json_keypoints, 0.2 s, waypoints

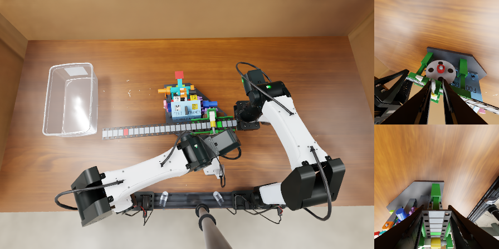R 271 -171 145, -2 15 -99, -100 -7 1, 44. L 199 -69 164, 41 -26 -87, -6 95 -31, 22. Camera 29 18 894, 30 0 -95, -1 -100 -1
{"right": {"points": [273.7, -189.4, 263.1, 303.0, -168.5, 144.2, 239.0, -173.2, 145.0]}, "left": {"points": [150.4, -37.7, 268.5, 198.0, -49.5, 157.0, 200.5, -89.1, 170.1]}}

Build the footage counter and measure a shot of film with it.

{"right": {"points": [273.8, -189.7, 263.1, 281.0, -170.2, 144.5, 261.0, -171.5, 144.7]}, "left": {"points": [172.8, -19.9, 308.8, 211.7, -34.6, 194.3, 223.2, -71.9, 210.8]}}
